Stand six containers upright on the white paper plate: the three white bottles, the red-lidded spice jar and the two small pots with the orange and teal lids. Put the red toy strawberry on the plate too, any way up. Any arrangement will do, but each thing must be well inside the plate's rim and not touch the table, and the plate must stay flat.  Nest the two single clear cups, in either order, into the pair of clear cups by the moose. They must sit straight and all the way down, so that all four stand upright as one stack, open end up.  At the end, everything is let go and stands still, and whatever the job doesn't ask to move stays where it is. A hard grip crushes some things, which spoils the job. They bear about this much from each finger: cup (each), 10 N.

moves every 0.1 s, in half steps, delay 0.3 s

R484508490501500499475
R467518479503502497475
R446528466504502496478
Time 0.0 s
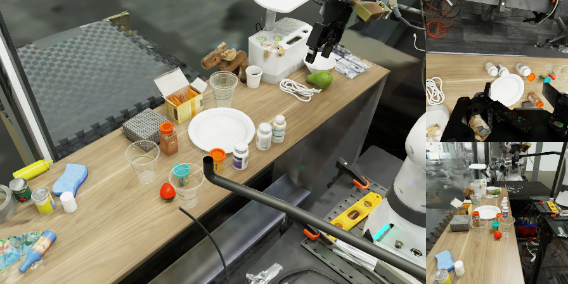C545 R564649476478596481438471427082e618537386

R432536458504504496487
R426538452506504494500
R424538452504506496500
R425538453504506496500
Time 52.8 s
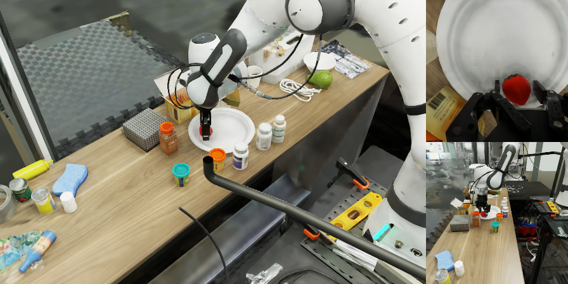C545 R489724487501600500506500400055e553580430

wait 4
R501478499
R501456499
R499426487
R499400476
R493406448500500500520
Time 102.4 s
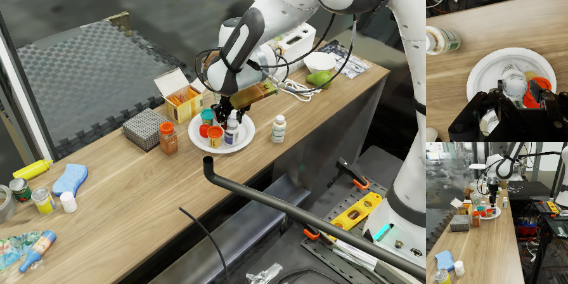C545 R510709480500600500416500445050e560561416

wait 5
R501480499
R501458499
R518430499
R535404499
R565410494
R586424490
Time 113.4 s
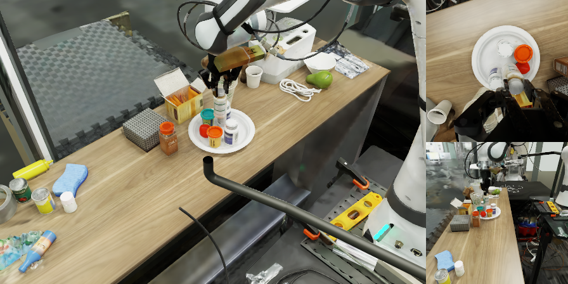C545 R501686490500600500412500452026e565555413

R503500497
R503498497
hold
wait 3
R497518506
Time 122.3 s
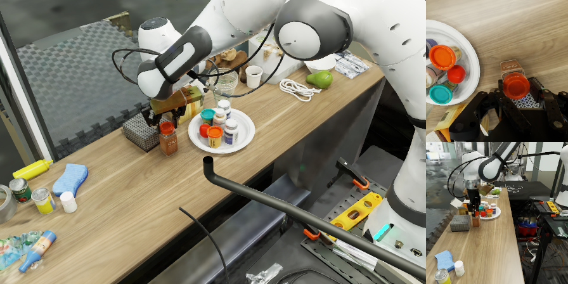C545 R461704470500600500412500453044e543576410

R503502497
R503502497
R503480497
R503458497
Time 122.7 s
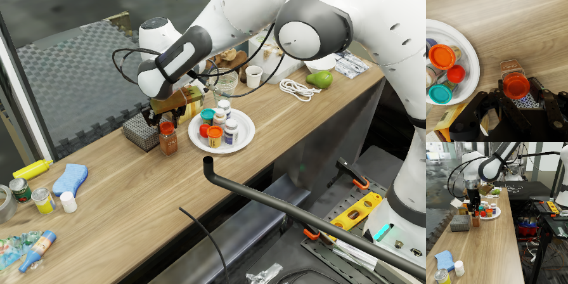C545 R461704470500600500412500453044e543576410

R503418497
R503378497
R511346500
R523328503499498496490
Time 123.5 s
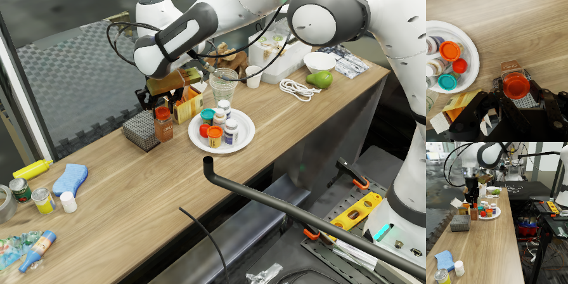C545 R459687470497600499412497452044e548568408

R605450534501482493490
R603452535503480494490
R600448535503480494490
R596446537504480496490
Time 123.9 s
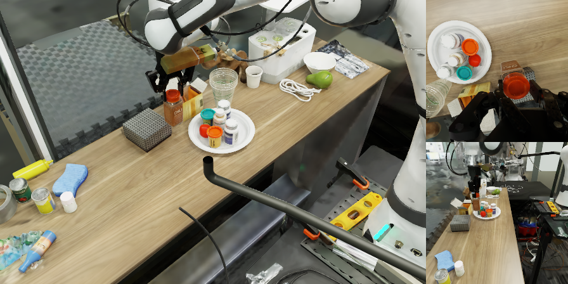C545 R469676474498600498416497445044e556560408

R595444538503480497490
R595446538503480497490
R595446538504482499490
R595446538504482499490
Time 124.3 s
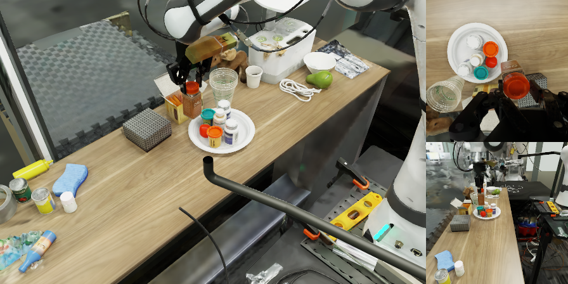C545 R482672479499600498422498437044e563554408

R595446538504480499490
R593448540504480499490
R593450540504480499490
R593454540503480497490
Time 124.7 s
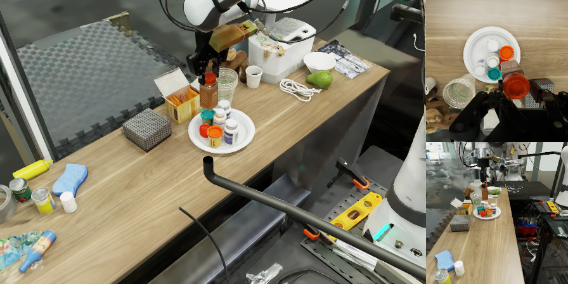C545 R494668484499600498429498430044e570550408

R582482534503484497490
R572510530503486497490
R549534521504490496490
R530544516504494496490
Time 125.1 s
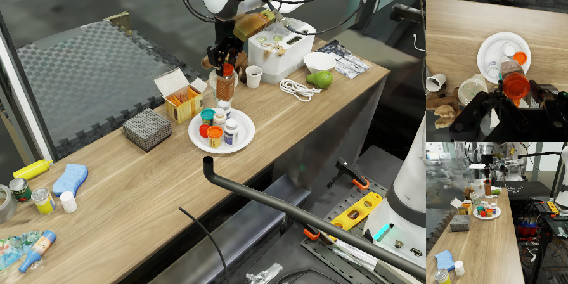C545 R506665489499600498436498423044e576547408

R516542513
R504526516
R500520517
R497516517
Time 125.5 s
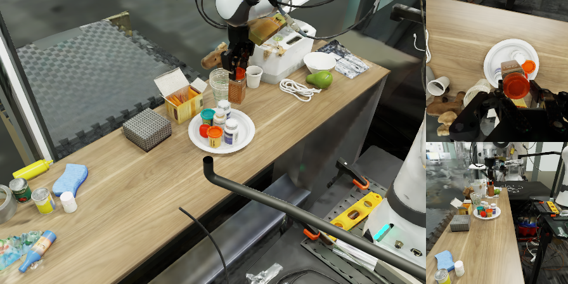C545 R514671491500600498440498420044e578547409

R496514516
R496512516
R496510516
R496508516
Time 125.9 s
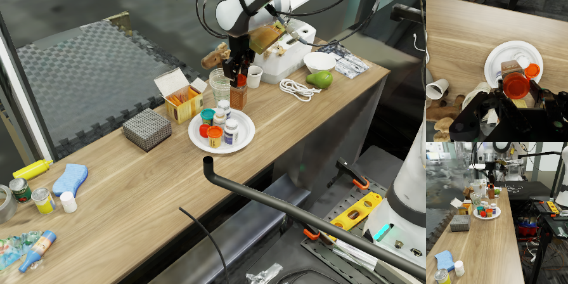C545 R515676491501600499441500419044e575548411

R496508516
R496506516
R496500516
R494496517
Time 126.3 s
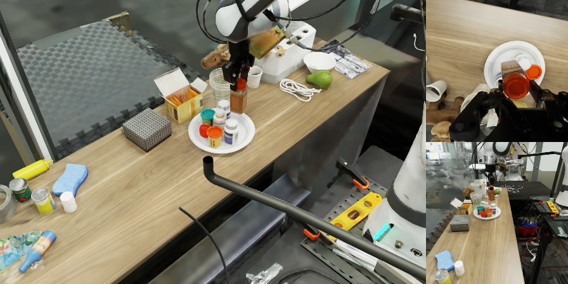C545 R515680491501600499441500419044e574549412

R494490517
R494488517
R494488517
R494488517
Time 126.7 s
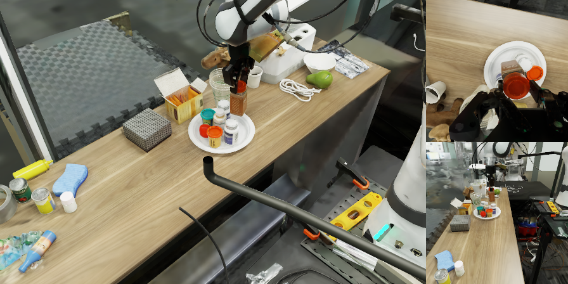C545 R515681491501600499441500419044e573550412

R494488514
R494490511
R496494507
hold
hold
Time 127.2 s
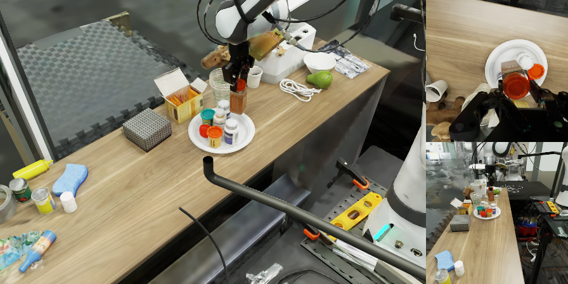C545 R514680492500600500440500420044e573550412

R503502497
R503502497
hold
hold
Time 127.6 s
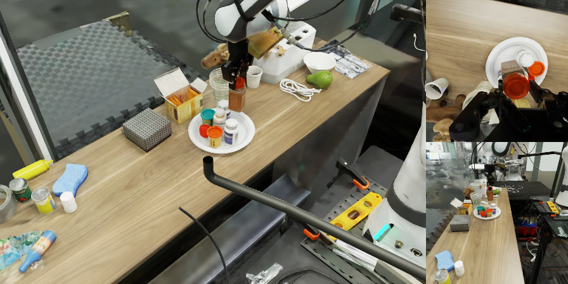C545 R514680493500600500440500420044e573550412

hold
hold
R496522507
R492544514
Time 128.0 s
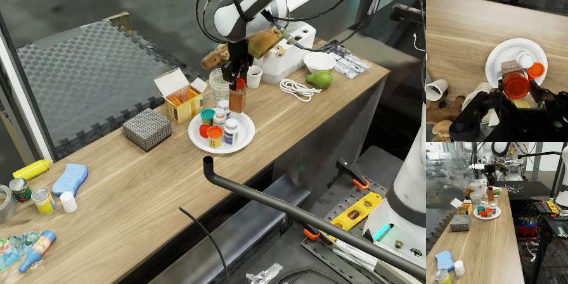C545 R514680493501600499440500420044e572551413

R492570514
R490590513
R490600513
R492602511
R496588507
R500574503504498504490
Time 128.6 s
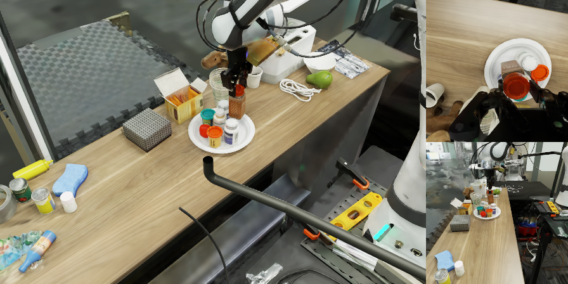C545 R514688493502600498440499420044e569554416

R499546501504498504490
R497522503504498504490
R496504504504498504490
R496498504504498504490
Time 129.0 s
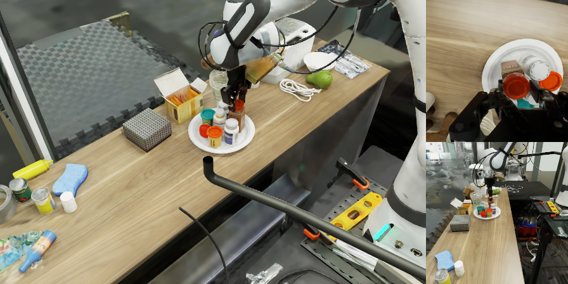C545 R514702493502600498440499420044e563560420

R496498504504498504490
hold
R500500497501500501514
R501500496501500501514
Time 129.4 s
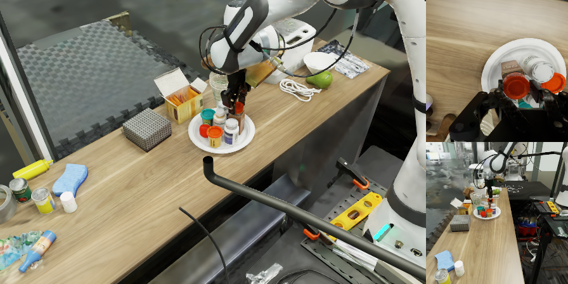C545 R514704493501600498440499420044e563561421

R503500494500500500514
R504500496500500500508
R504498496
R503498497
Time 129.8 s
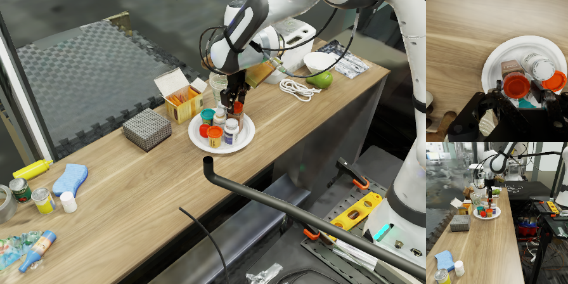C545 R513704494500600500440500420053e563561421

R503498497
R501496499
R501496499
R501496499
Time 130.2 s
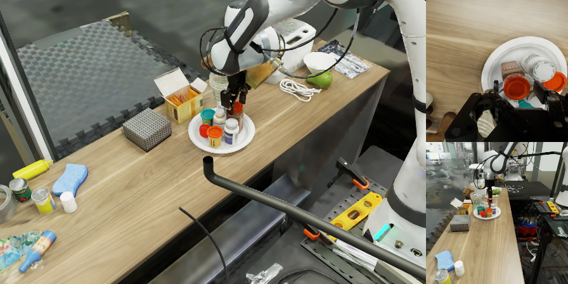C545 R514704494500600500440500420058e563561421

hold
R501484499
R500472500
R500446500
R503424497
R507404496499500496525
R510390493499500496525
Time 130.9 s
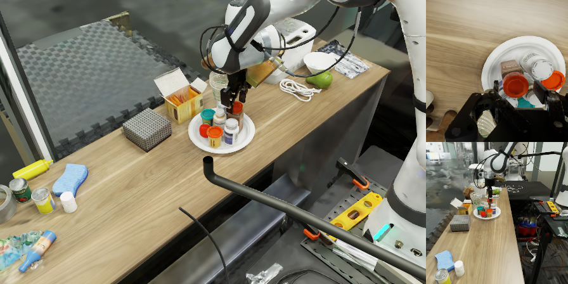C545 R513702494499600500440500420058e564560420

R511418492499500493522
R513450490499502493514
R514482492500502492505
R514502494500504492500
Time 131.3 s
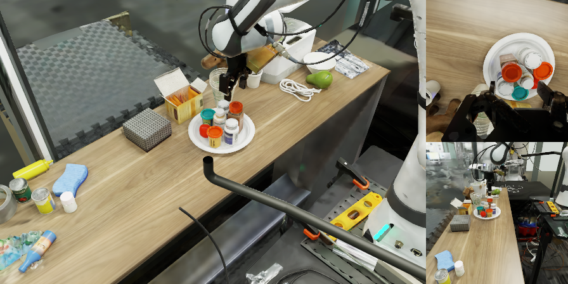C545 R512689495497600500441498419073e568555417

R513506496500504492500
R510504499500504492500
R506502500500504492500
R501502501500502494500
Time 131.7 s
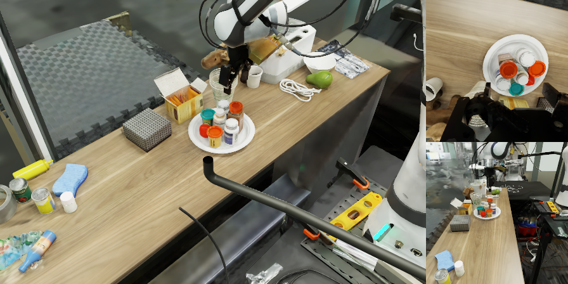C545 R513684493497600499442497419082e571552414

R499500504
R497500506
R497500508
R496502507
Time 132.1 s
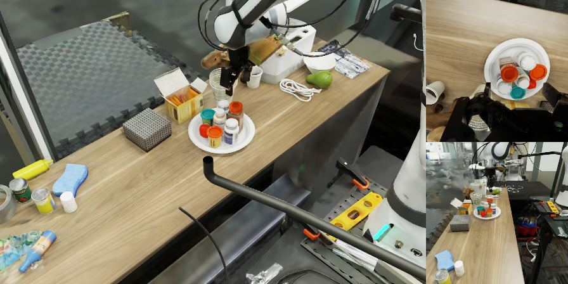C545 R514685493500600499441499420082e571552414

R497502506
R497504503
R499504501
R499504501
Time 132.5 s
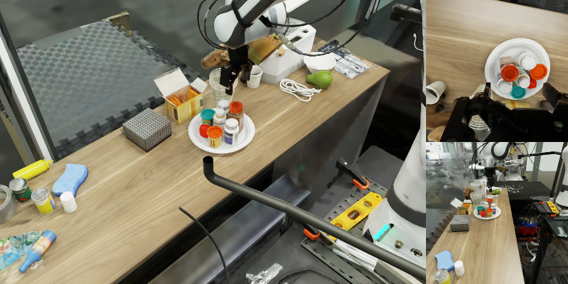C545 R514684493500600499440500420082e571552414

hold
hold
hold
hold
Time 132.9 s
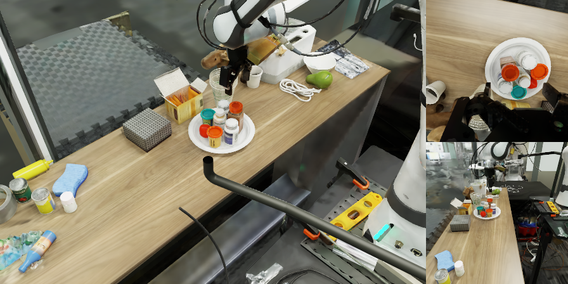C545 R514685493501600499440500420082e570552414

hold
hold
hold
hold
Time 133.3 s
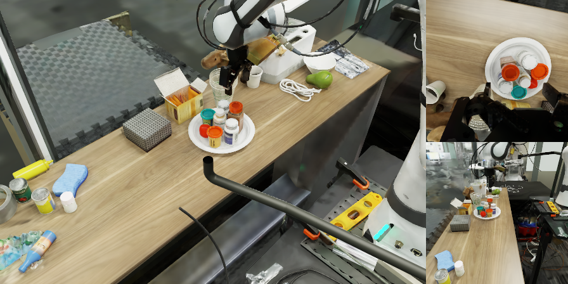C545 R514685494501600499440500420082e570552414

hold
hold
hold
hold
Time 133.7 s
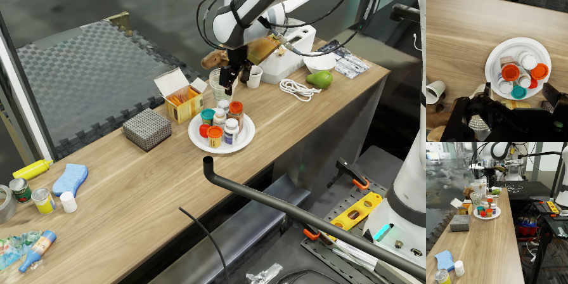C545 R514685494501600499440500420082e570552414

hold
hold
hold
hold
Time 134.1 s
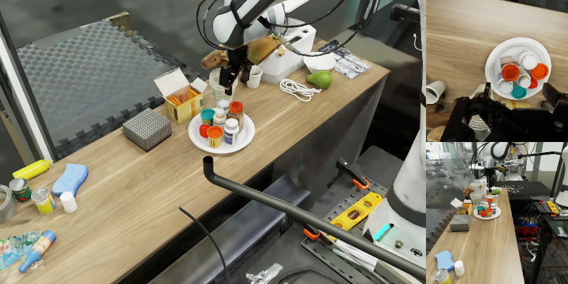C545 R514685494501600499440500420082e570552414

done
